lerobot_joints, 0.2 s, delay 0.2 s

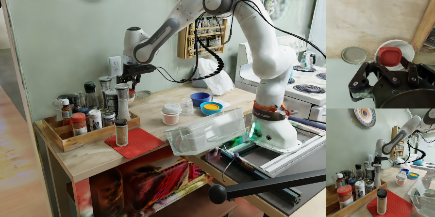R joints 14 35 14 -99 -22 145 36, 652 314 86, 23 3 -97, -8 100 2, 68. Camera -598 973 572, 75 -54 -39, -58 -81 0
{"j1.pos": 13.7, "j2.pos": 35.1, "j3.pos": 14.3, "j4.pos": -99.2, "j5.pos": -21.5, "j6.pos": 145.3, "j7.pos": 35.7, "grip.pos": 78}

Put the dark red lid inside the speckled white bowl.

{"j1.pos": 17.2, "j2.pos": 44.0, "j3.pos": 12.6, "j4.pos": -87.8, "j5.pos": -22.7, "j6.pos": 142.7, "j7.pos": 35.9, "grip.pos": 32}
